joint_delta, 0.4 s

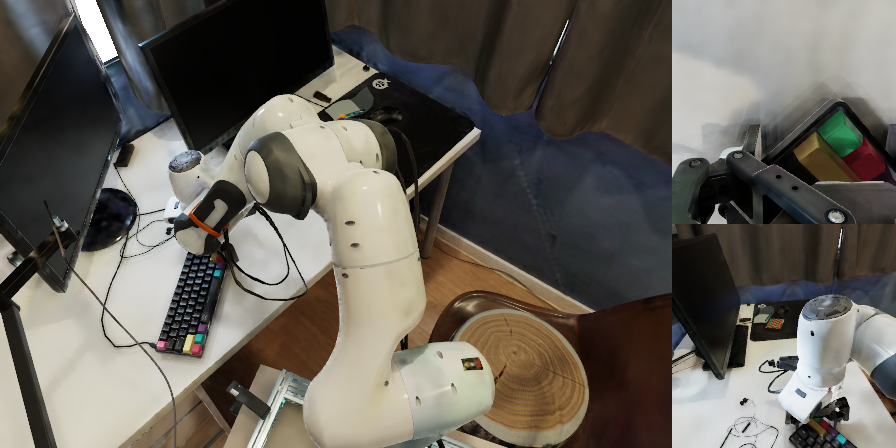R joints 35 44 24 -109 -33 146 -71, 524 -301 0, -1 2 -100, -89 45 2, 88. Camera 0 207 1044, 22 -55 -81, -93 -36 -1

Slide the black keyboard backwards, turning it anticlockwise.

R531522498545484485483500
